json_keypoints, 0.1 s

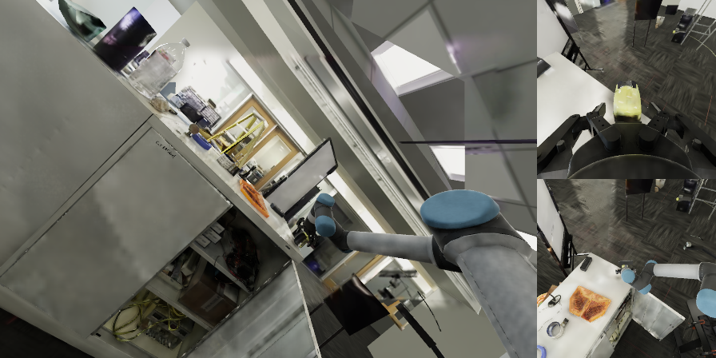R 669 -526 53, -4 -64 -77, -100 7 0, 85. Camera 421 432 184, 59 -81 -5, -53 -43 73
{"arm": {"points": [673.8, -449.3, 144.7, 720.8, -529.9, 52.8, 616.2, -522.8, 52.9]}}

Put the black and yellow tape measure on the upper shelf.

{"arm": {"points": [672.5, -451.5, 140.3, 719.5, -531.9, 48.2, 614.8, -524.8, 48.3]}}
